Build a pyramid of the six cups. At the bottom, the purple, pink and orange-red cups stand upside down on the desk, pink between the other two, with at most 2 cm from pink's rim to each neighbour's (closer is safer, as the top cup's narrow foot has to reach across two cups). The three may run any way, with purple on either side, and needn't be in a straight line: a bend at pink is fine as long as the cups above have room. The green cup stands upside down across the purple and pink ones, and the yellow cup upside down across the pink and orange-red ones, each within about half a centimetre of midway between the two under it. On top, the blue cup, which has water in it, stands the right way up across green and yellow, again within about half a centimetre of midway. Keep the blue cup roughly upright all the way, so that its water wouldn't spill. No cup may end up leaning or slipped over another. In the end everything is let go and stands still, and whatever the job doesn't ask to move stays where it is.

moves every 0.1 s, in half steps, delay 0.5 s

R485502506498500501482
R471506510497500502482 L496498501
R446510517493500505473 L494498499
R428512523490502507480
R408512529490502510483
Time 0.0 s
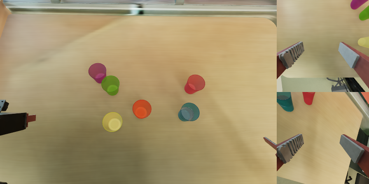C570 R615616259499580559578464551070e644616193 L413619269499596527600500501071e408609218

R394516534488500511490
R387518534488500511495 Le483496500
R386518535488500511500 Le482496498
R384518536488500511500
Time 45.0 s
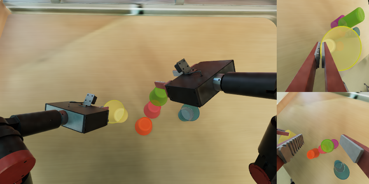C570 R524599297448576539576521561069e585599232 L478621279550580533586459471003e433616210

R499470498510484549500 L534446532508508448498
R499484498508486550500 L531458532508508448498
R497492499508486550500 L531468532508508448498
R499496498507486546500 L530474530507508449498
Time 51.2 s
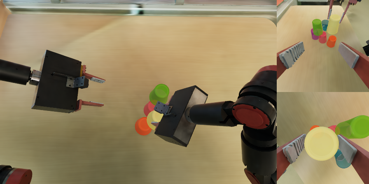C570 R521621272471594516548500588057e582600230 L476607286577563502502501400070e414601229

R484520519503500501490
R492524510
R499522506
R501518502e494510485
R501512502e493508486
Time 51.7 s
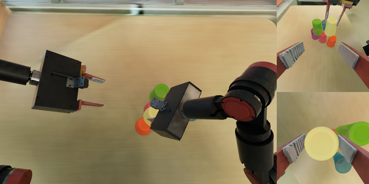C570 R516624277470594517548500588057e581599230 L476607286577563502502501400070e413601229

R500510500
R500504500500500500514
R500500500500500500514
R500500500500500500510
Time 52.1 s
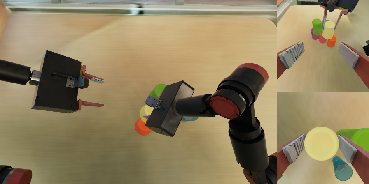C570 R516628279471594519548497588057e581600229 L476607286577563502502501400070e413601229

hold
hold
hold
R500484500
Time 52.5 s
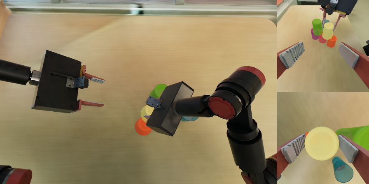C570 R516629279471594519548498588069e580601228 L476607286577563502502501400070e413601229

R500468500
R503456501
R506450501
R529468504498508504500
R555486506497516507500
R582506509498524508483e537538480
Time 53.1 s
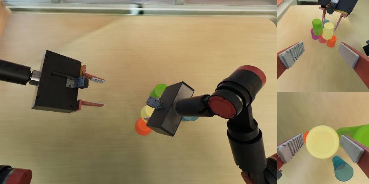C570 R516627279471594518548498588069e580600229 L476607286577563502502501400070e413601229

R600522511498530508483e549550469
R609536510497532509474
R612542511498530511480
R609546510497530509482
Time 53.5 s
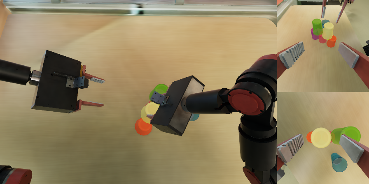C570 R522619279469593519553500585069e582599230 L476607286577563502502501400070e413601229

R604544511495530511490
R588540508497526509495
R572538506497522507500
R548534506498514504500
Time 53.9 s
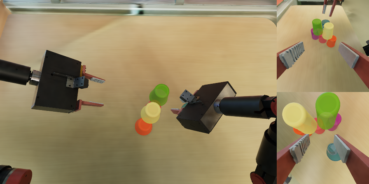C570 R541624281467591524568505573042e592607225 L476607286577563502502501400070e413601229

R528530505498508501500
R511526505
R501524504
R498514501
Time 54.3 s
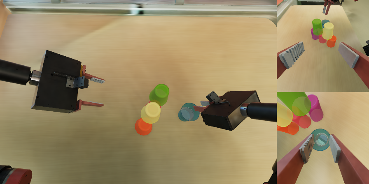C570 R563633284467590529582512556029e604615216 L476607286577563502502501400070e413601229

hold
hold
hold
hold
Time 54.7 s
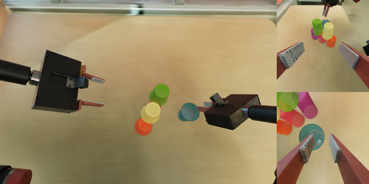C570 R567638285467589530584514552028e607618212 L476607286577563502502501400070e413601229

R498510504
R496522505
R496532505
R495538506
R493532505500500500489
R495526503500500500489
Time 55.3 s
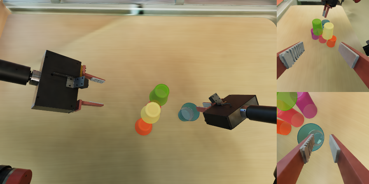C570 R567640285466589530584514552028e607618210 L476607286577563502502501400070e413601229

R497518502500500500495
R498512501
R498506501500500500482
R500502500500500500482
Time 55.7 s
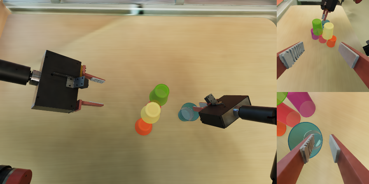C570 R566647287466589531584514552022e607619208 L476607286577563502502501400070e413601229

R500500500500500500492
hold
hold
hold
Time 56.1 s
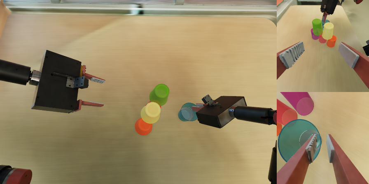C570 R565650287467589531584514552008e607620206 L476607286577563502502501400070e413601229

R500490500
R500478500
R500464500
R498452501
R489440502
R482432502
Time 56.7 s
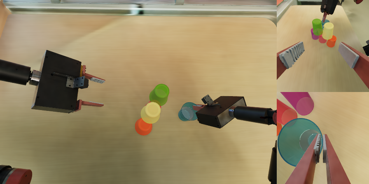C570 R565650287467589530584514552004e607620207 L476607286577563502502501400070e413601229

R472420505501502502497
R464410508500504500497
R457404508
R454402507501502502497
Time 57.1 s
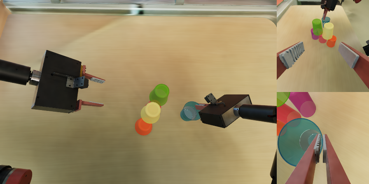C570 R565641287468590529584513552004e605617213 L476607286577563502502501400070e413601229

R448406509
R444412510502504499497
R439426510
R436442510500502500497
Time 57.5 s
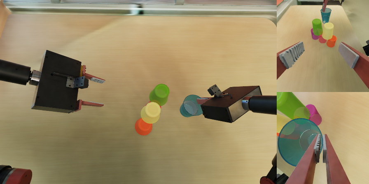C570 R559625288468590530586514550004e599610222 L476607286577563502502501400070e413601229

R436464510501504502497
R438482509
R448494506500502500497
R457502505
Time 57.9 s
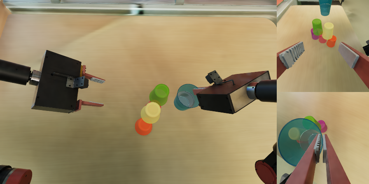C570 R546604290468589531587514548004e588598234 L476607286577563502502501400070e413601229

R473514504500502500497e474502484
R488524501e483514478
R496522498
R499516498
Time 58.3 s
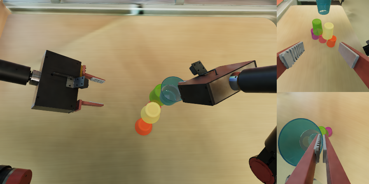C570 R534599292469589532588514546004e580591236 L476607286577563502502501400070e413601229

R500508500
hold
hold
hold
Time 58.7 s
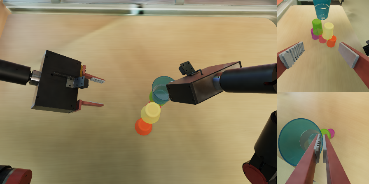C570 R530603292470590533588514545004e576592234 L476607286577563502502501400070e413601229

R497510499503500501497
R497518499504500499497
R499522498
R499520498
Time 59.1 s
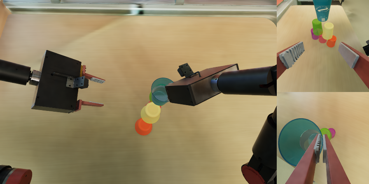C570 R529604292469589533588514545004e576593233 L476607286577563502502501400070e413601229

R500514500
R500510500
R500506500500500500521
R500502500500500500521
R500500500500500500513
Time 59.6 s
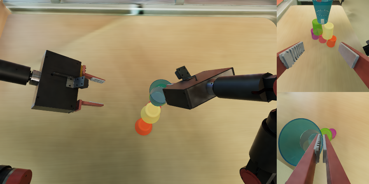C570 R528607292469589534588513545004e576595230 L476607286577563502502501400070e413601229

hold
hold
hold
hold
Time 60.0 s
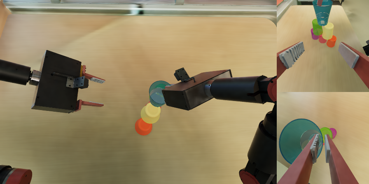C570 R528609292469589534588513545022e577597230 L476607286577563502502501400070e413601229

R503486498
R505470494
R509450489e482476510
R513436484e479468515
R521446459500500500518
R530462441500500500518
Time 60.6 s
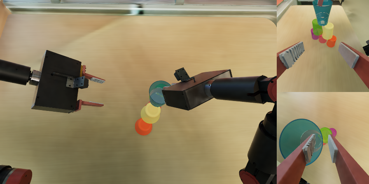C570 R528608292469589534588513545024e576596230 L476607286577563502502501400070e413601229

R530484441500500500526
R528498445500500500518
R521500459500500500519
R512500475500500500511
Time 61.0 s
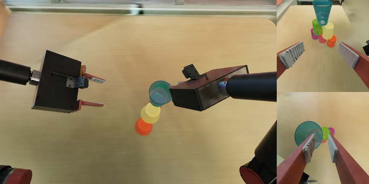C570 R532596287470589535588512546033e574592232 L476607286577563502502501400070e413601229

R505500489
hold
hold
hold
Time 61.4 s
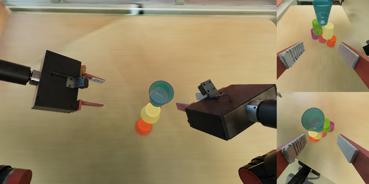C570 R537594276469589535588513546062e574593231 L476607286577563502502501400070e413601229

hold
hold
hold
hold
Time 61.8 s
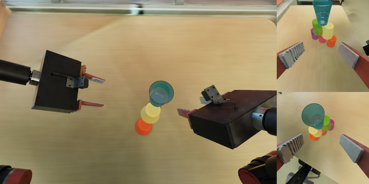C570 R538594274469589534588513546069e574594231 L476607286577563502502501400070e413601229

hold
hold
hold
hold
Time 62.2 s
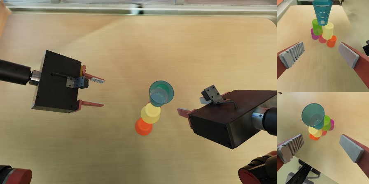C570 R538594274469589534588513546069e574594231 L476607286577563502502501400070e413601229

hold
hold
